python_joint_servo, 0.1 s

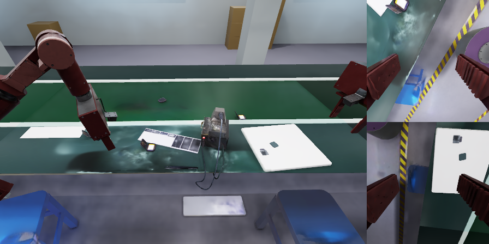R joints 56 55 -30 -49 122 95 -90, 683 -492 273, -3 11 -99, 98 18 -1, 70. L joints -21 74 -35 -78 -75 114 5, 658 251 216, 5 -10 -99, -88 -48 0, 71. Base. Camera 255 0 611, 78 1 -63, 1 -100 0
right.servo_j([0.979, 0.958, -0.524, -0.859, 2.122, 1.665, -1.577])
right.gripper.move(0.070)
left.servo_j([-0.367, 1.285, -0.611, -1.366, -1.309, 1.986, 0.095])
left.gripper.move(0.071)
base.move(0.000, 0.000, 0.000)

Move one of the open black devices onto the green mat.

right.gripper.move(0.069)
left.gripper.move(0.070)
base.move(0.009, 0.005, 0.000)
